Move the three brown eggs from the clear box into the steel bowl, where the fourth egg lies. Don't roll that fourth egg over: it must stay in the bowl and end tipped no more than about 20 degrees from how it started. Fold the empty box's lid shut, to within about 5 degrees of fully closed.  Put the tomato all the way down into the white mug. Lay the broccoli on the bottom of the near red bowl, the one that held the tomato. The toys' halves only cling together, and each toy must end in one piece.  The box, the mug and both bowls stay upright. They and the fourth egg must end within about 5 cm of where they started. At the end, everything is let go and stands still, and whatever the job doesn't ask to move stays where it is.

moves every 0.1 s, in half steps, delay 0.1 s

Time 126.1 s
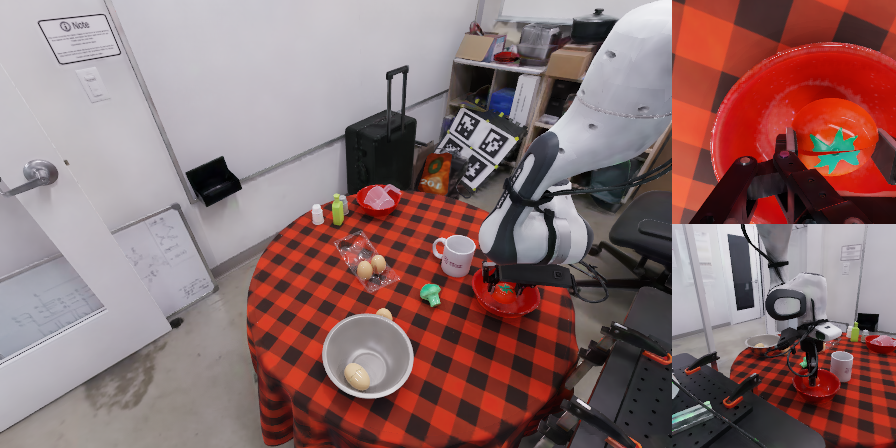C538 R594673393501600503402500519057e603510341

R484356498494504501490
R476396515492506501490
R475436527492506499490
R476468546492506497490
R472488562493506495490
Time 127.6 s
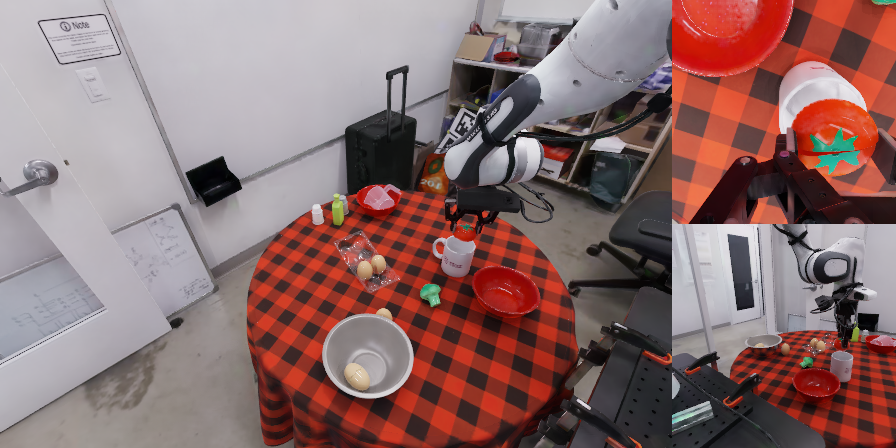C538 R575655428498600502402497519057e597512340

R500536502495506493490
R500530500495506495490
R498524500496506497490
R498518502497506496490
R499516504498506498490
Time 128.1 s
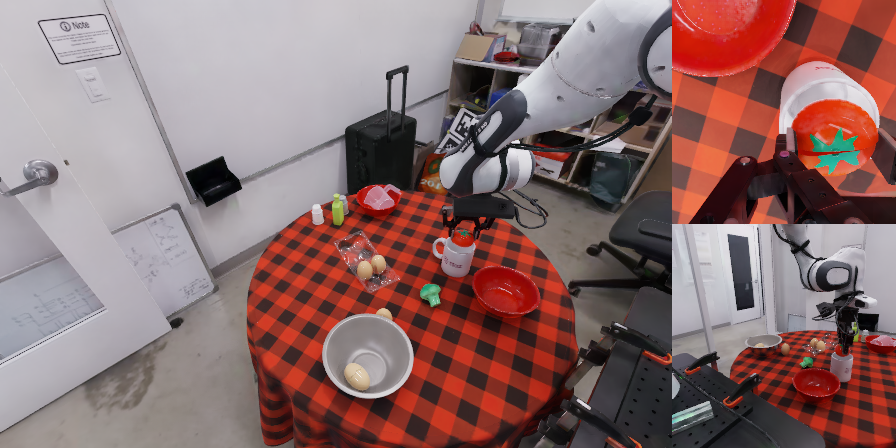C538 R575662428499600500402499519057e596517343

R499516504498506498490
R499516504500506498490
R499516504500506498490
R496510503500506498490
R496504503500506498490
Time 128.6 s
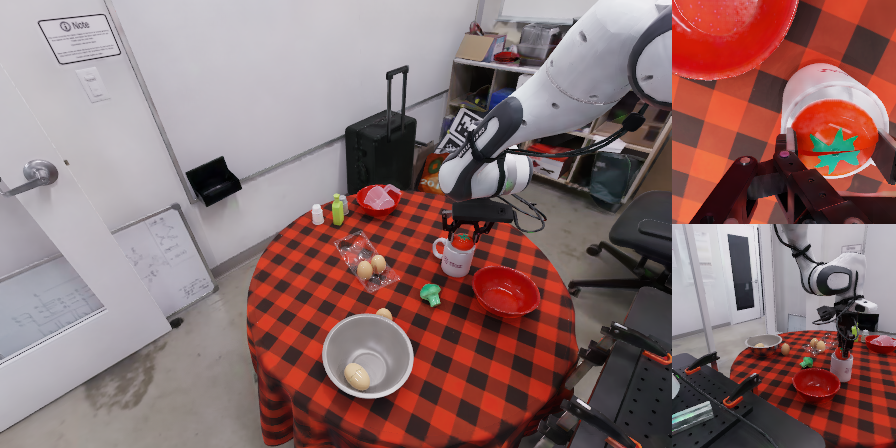C538 R576665428500600500402500519057e595519345

R497500504500506498490
R497498504500506498490
R496498503500506498490
R498496502500506498490
hold
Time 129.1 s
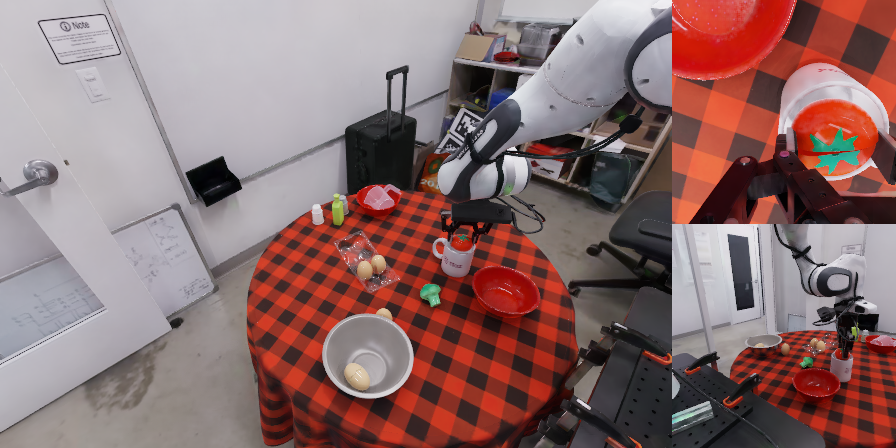C538 R575665428500600500402500520057e595519345

hold
hold
hold
hold
hold
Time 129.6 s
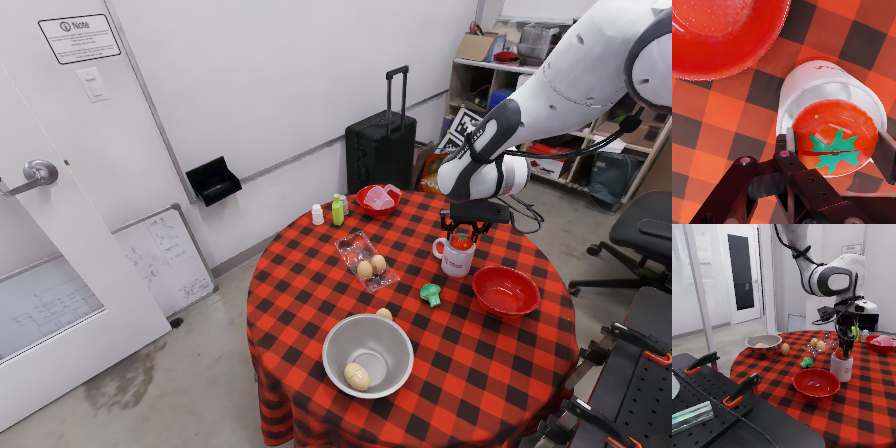C538 R575665429500600500402500521057e595519345

hold
hold
hold
hold
hold
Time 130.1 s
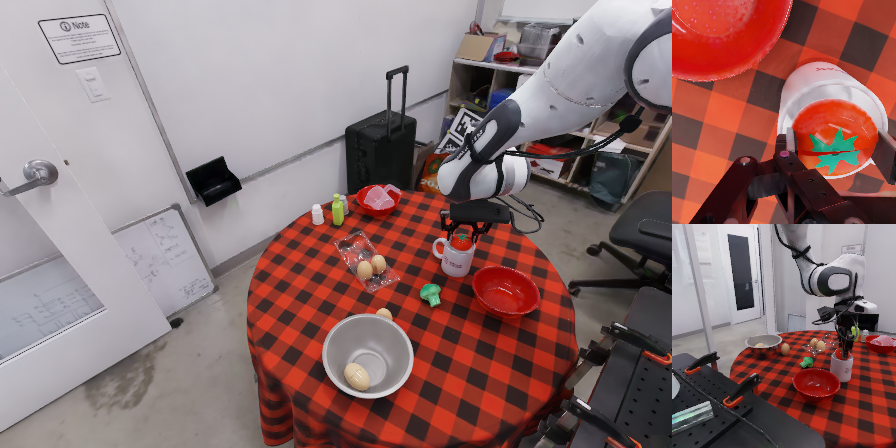C538 R575665428501600500402501521057e595519345

hold
hold
hold
R502500500500500500514
R502500500500500500512
R502500500500500500512
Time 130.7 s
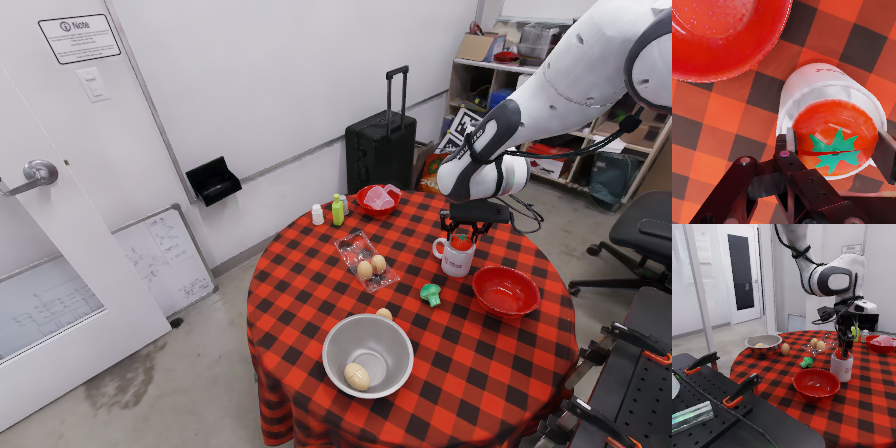C538 R575665428501600499402501521063e595519345

R502500500500500500506
hold
hold
hold
hold
